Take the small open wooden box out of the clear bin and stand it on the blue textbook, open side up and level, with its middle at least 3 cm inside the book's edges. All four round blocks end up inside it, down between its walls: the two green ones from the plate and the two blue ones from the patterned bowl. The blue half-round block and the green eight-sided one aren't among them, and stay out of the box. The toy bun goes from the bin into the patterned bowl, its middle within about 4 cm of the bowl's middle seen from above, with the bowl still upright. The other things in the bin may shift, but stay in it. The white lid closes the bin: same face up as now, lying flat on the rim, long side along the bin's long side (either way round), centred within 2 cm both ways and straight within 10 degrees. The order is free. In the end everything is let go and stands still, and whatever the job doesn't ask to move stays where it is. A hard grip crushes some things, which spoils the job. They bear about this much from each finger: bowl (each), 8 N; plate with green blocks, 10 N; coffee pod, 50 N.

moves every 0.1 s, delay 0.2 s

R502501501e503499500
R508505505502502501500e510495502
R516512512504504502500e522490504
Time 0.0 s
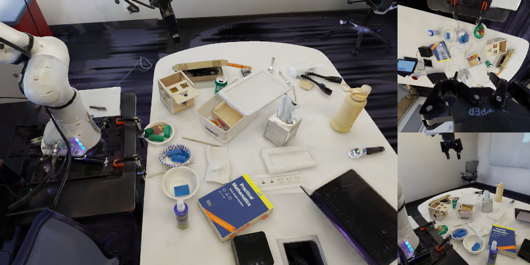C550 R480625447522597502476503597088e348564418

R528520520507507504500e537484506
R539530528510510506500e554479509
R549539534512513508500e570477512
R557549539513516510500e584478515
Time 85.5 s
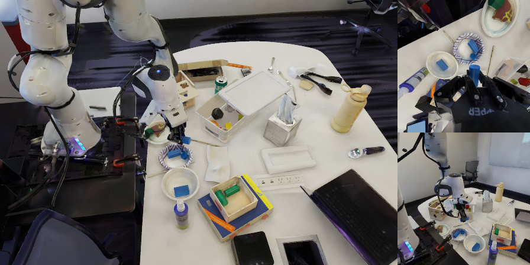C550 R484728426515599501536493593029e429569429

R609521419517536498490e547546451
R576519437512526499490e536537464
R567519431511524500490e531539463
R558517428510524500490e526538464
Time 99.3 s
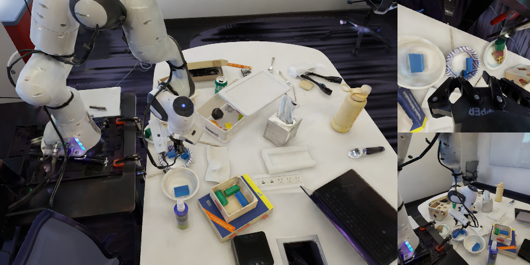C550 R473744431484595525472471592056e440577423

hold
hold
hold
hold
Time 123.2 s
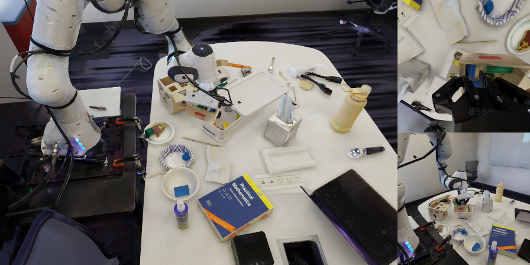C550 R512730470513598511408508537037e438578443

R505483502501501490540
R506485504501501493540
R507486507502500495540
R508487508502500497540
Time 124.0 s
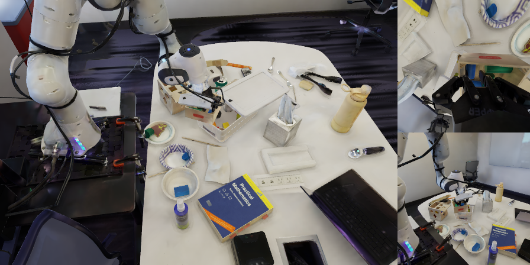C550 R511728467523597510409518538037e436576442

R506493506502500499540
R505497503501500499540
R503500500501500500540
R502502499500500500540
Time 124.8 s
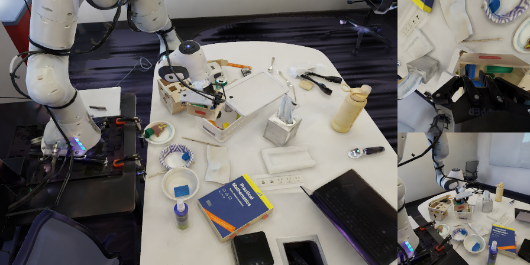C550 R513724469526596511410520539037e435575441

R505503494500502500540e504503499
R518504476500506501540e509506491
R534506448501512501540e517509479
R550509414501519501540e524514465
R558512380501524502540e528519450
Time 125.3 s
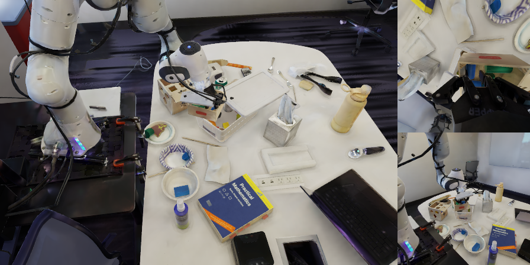C550 R515724466527596511411520541037e436576439

R543512405500518502540e522516461
R539513389500520503540e521519454
R532514376501523503540e518521448
R526515353501528503540e515523439
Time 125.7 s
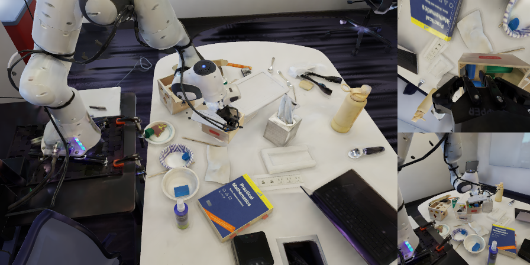C550 R530725435529596506422520559037e441579427

R517513387501521502540e511519453
R507514384500521502540e507520451
R498514394500519503540e504519456
R494513402500518503540e501518459
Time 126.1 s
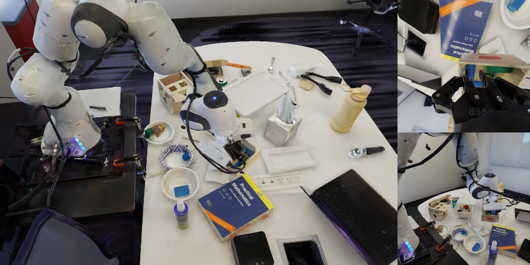C550 R537727395529596499438520576037e444584411

R492511422501514503540e500515468
R495509455501509503540e501511481
R499507484501505503540
R502506503500501502540
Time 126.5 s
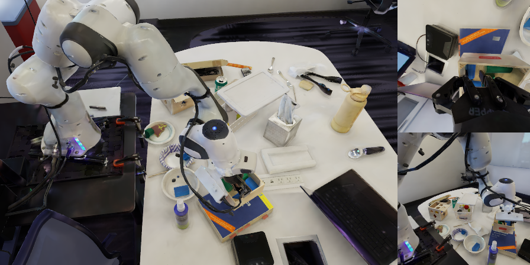C550 R535729365528596495451519585037e444587399

R502505508500501502540
R500505507500501502540
R499505504500501502540
R498504502500501502540
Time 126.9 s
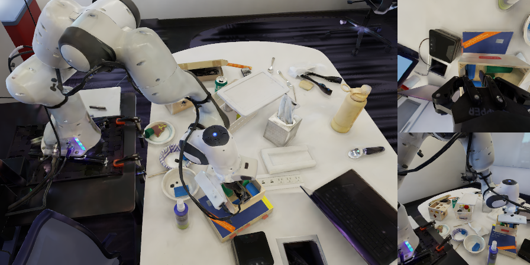C550 R535730363528596495453519586037e444589397

R498503500500501502540
R499502498500501501540
R499500498500501501540
R500500498500500500540
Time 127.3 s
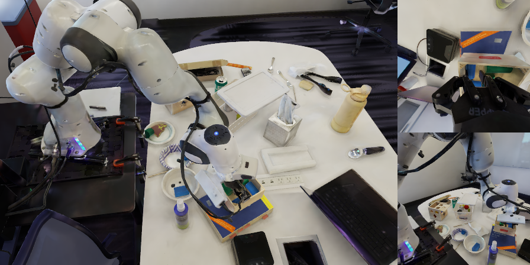C550 R535731364527596495453518586037e444589397

R500500499500500500540
R500500500500500500540
R500500500500500500540
R500500500500500500540
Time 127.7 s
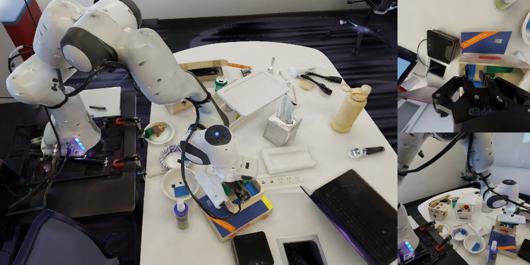C550 R535731364526596495453518587037e445589397

R500507500499500500540
R500515500499500500540
R500527500499500499540
R501534499499500498540
R503529498499500498540
R504528498499500497540
R506524498499500497540
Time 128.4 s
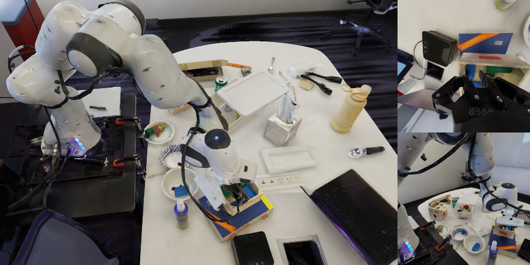C550 R533737364525597494453517587037e447593397

R506521498499500497540
R506514499499499497540
R505512499499499497540
R505510499499499497540
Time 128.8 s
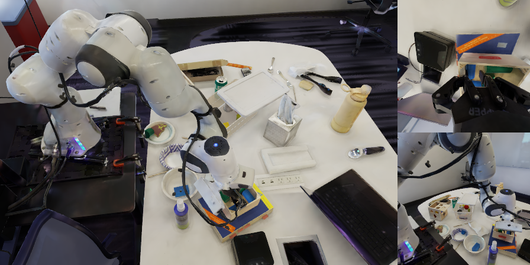C550 R533745364525597494453517587037e450598395

R505509500500500497540
R504508500500500497540
R504508500500499497540
R504508500500499497540
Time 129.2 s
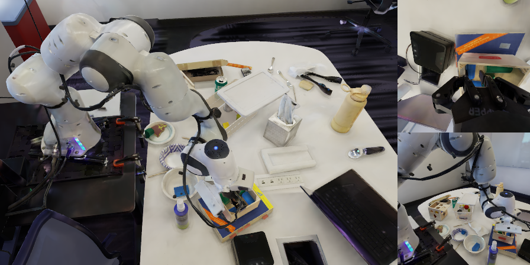C550 R533748364525597494453518587037e451601395

R504509500500499497540
R504507500500499497540
R504504500500499497540
R504502500500499497540
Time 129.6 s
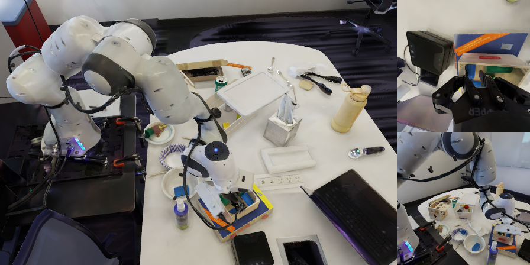C550 R533751364525597494453518587037e452603395

R504500500500500497540
R503499500500500497540
R503499501500499497493
R502500501500499498493
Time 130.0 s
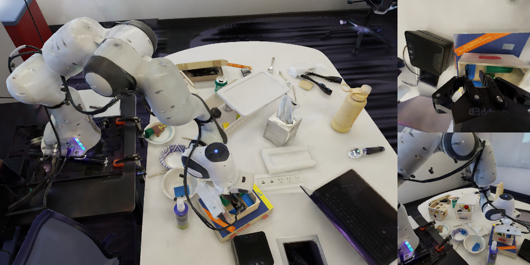C550 R534752364525597493453518587037e452604394

R500500500500499498493
hold
R498500499
R498499500
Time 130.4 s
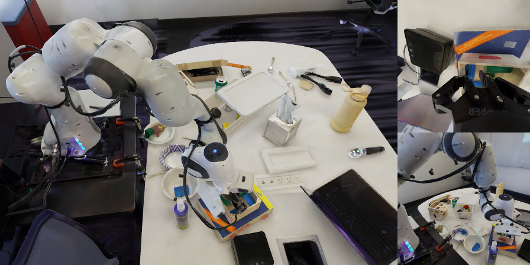C550 R535752364527596493454519587037e452605394

R498499501
R497500503
R497500502
R497500502
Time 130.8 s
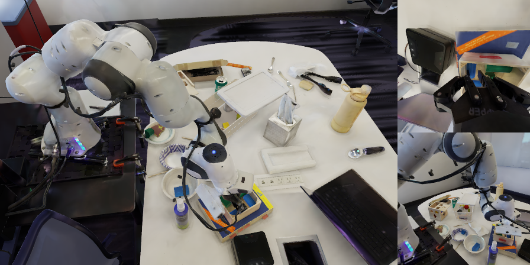C550 R535752363528596493453520586030e452605393

R497500502
R497500502
R497500502
R497500501
R497500501
R498500501
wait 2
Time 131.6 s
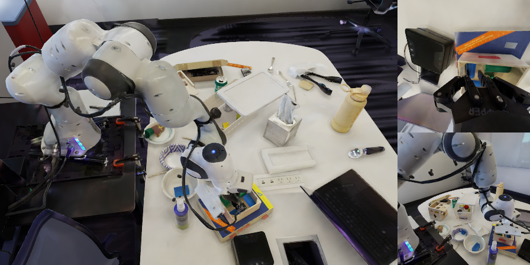C550 R535751364528596494453520586030e452605393

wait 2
R499493500
R499486500
R498476500
R497467500
R497460501
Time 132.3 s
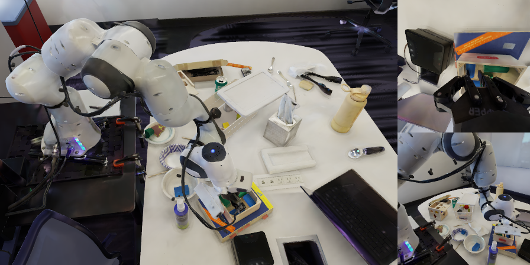C550 R534751364528596494453519586030e451603393

R495456501
R495448501
R494442501
R494444500501502502540
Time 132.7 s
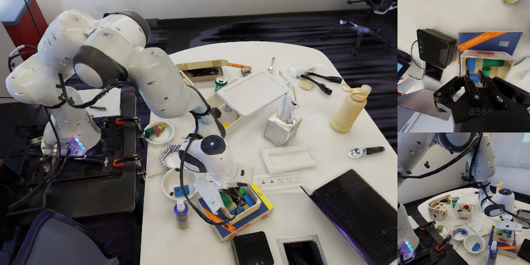C550 R534741364529596493453520586030e448596395

R493447500500502502540
R494463500500502501540
R496478501500503501534
R497491501501503501526
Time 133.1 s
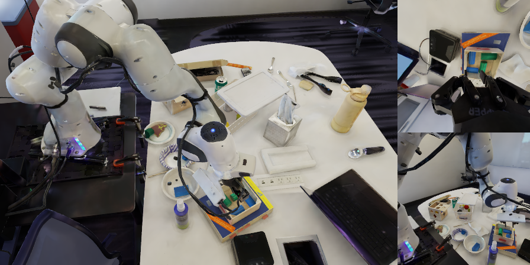C550 R533726364528596494451520585046e442586398

R499498499501503501517
R501499498501503500508
R502498497501503500500
R503497497
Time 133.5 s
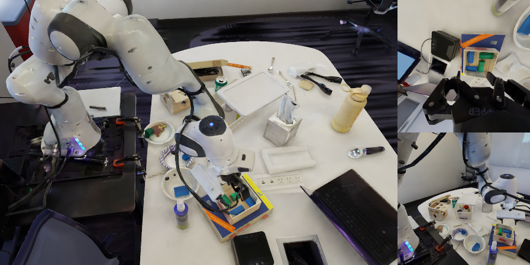C550 R532723365527596494451519585076e440583399

R503497498
R504497499
R504498499
R503499500
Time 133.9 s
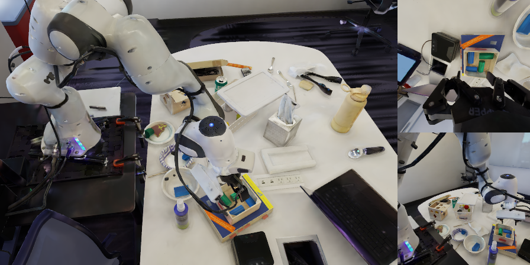C550 R531723364527596494453519586076e440583399

hold
hold
hold
hold
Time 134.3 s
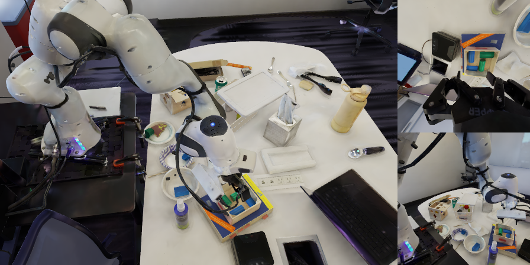C550 R532722364527596494453519587076e440583400

R502503509500498500500e502501503
R507506535501494502500e507502512
R513512575503487504500e512503526
R515518618504479507500e518504542
R510523655505473509500e520506556
R505520618504479507500e516506544
R493522627504476508500e514508548
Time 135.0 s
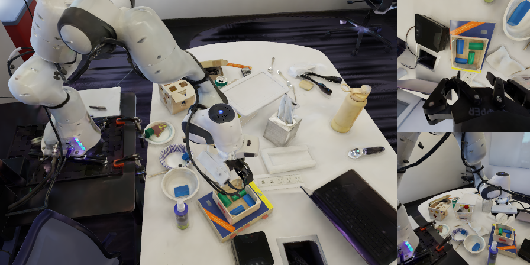C550 R536725387522597501442513581076e442583407

R478524633504473509500e510508552
R463526649503469511500e507509561
R471521612502476508500e505509547
R463520609502476508500e502509547
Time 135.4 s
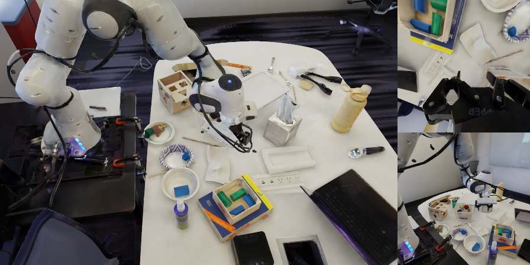C550 R533730431511599510423502564076e445583424

R458519594502478508500e499509542
R457518583502479507500e498509539
R467515563501483505500e498508530
R482511535501488502500e501507518
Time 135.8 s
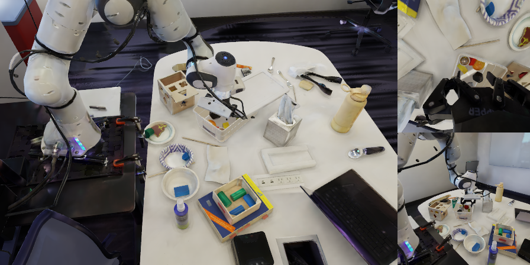C550 R520734468499599514411492544076e445584439

R495509510500493501500
R504507495500496500500
R506506491
R506506494
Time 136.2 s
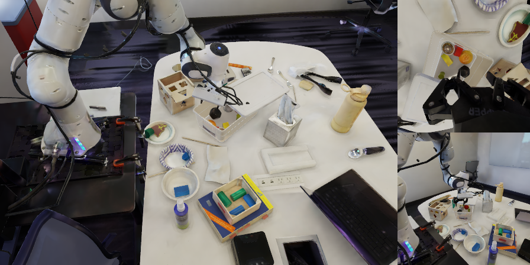C550 R512736482494599514407489534076e443585446

R504506498
R503506500
R502505500
R502503500
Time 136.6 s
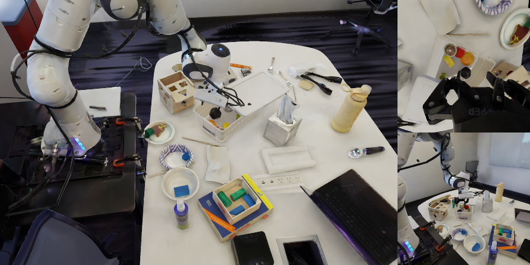C550 R513736480494599514406489533076e444585446

hold
hold
hold
R499499501
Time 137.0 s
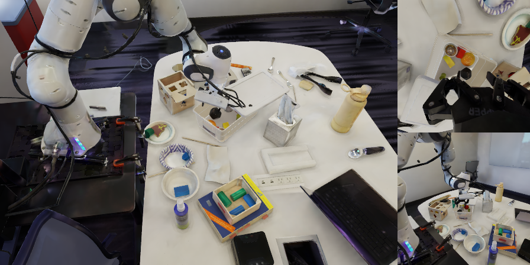C550 R513738480493599514406489532076e444587446

R498499501
R499499501
hold
hold
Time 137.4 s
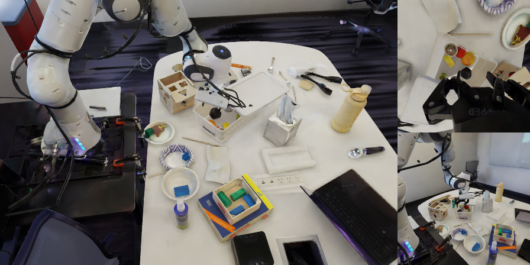C550 R514737480493599514406489532076e445587446

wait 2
R499506501
R499512502501498501500
R499522503
R500530503501497501500
R503539502
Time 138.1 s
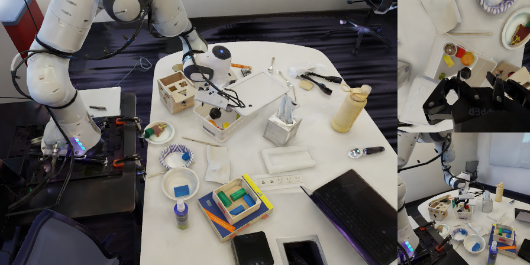C550 R513738480493599515406488531076e445587446

R505544502
R506548502
R506549502
R506547502
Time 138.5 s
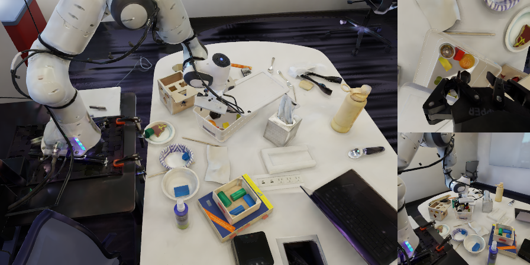C550 R511747480491598515405487529076e449593446

R507543503
R507532503
R507527503
R507523502
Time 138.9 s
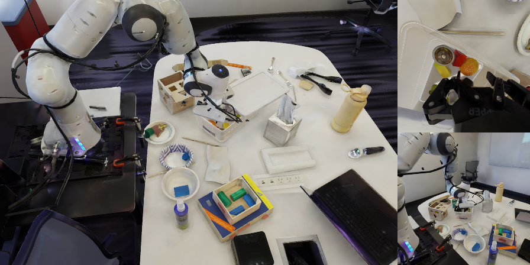C550 R511759480491598515405487529076e454602447

R507518502
R506518501
R505517501
R504516501
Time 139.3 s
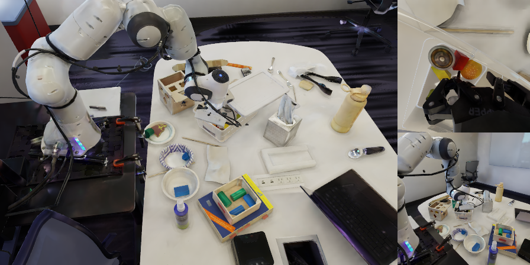C550 R512765480491598515405487529076e456607448

R504514501
R504510501
R504507501
R504506501499499498500
